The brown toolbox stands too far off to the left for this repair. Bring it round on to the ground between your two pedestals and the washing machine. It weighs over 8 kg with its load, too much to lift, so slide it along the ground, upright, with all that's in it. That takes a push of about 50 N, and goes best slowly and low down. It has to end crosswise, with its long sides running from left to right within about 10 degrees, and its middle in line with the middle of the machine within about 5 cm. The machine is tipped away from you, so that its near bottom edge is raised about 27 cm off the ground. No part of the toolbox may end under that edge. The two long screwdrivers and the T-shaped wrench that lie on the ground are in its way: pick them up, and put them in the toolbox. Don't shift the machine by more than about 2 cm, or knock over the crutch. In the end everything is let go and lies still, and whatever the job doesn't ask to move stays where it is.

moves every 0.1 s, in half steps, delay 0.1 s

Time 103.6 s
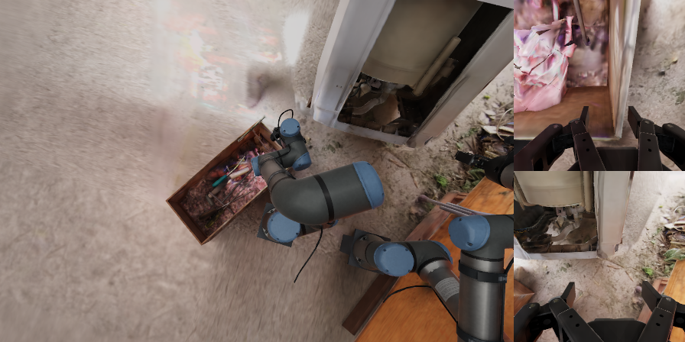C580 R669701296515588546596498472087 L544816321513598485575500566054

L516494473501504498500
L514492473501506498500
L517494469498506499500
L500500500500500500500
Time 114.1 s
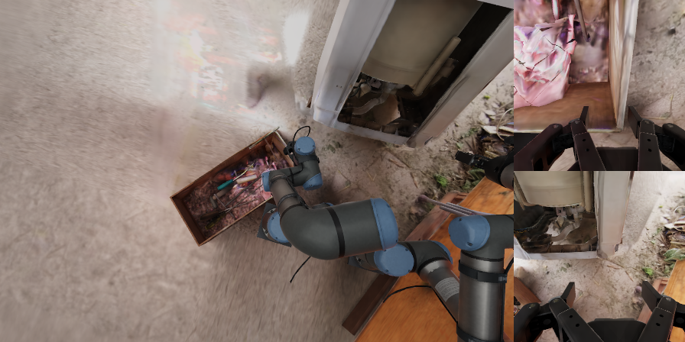C580 R669701296515588546596498472087 L555814301511598483584500554054

L499502504
hold
L505500491
L509500482498500499500
L512498472498502499500
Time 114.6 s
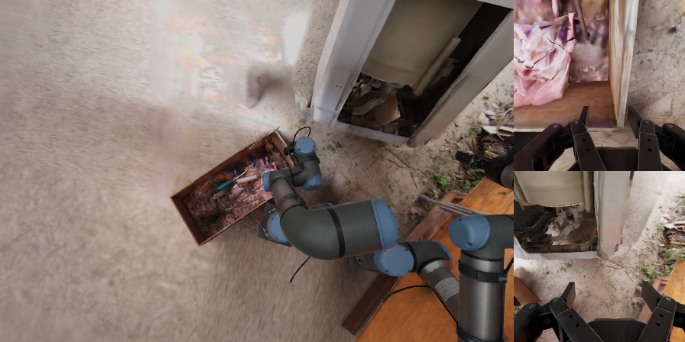C580 R669701296515588546596498472087 L555814301511598483585500553054

L513496468498504499500
L515498461496506499500
L500500500500500500500
L500500500
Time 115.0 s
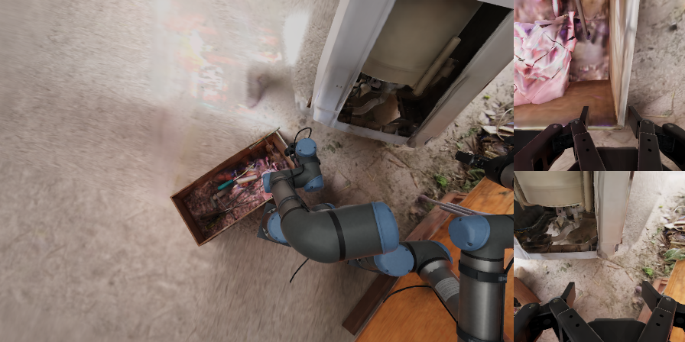C580 R669701296515588546596498472087 L556814300510598483585500553054

L488506528
L496502514
L498500508
hold
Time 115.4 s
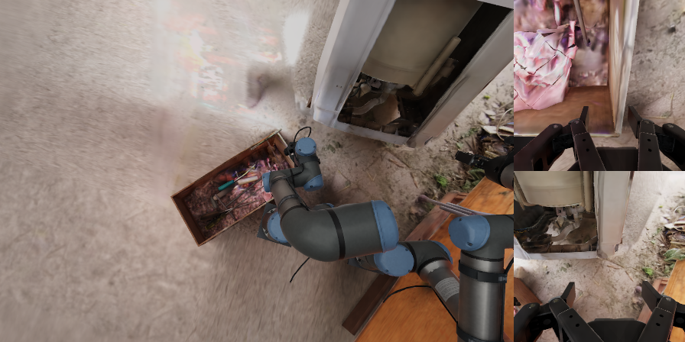C580 R669701296515588546596498472087 L555814301510598484585500553054

L504506493498500499500
L509510484496502499500
L513506475
L512498472498504499500
L510492470500506500500
